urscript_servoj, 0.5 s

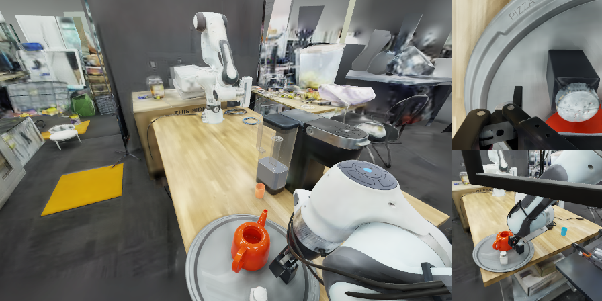R joints -74 -48 132 -126 67 156 -3, 369 411 42, 21 3 -98, -16 99 -1, 75. Camera 204 675 531, 77 -40 -50, -45 -89 1
servoj([-1.2956, -0.8363, 2.3122, -2.2043, 1.1659, 2.7197, -0.0539])
rq_move(37)

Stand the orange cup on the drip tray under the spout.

servoj([-1.0396, -0.6824, 1.9849, -2.2991, 0.9237, 2.5651, 0.0878])
rq_move(32)
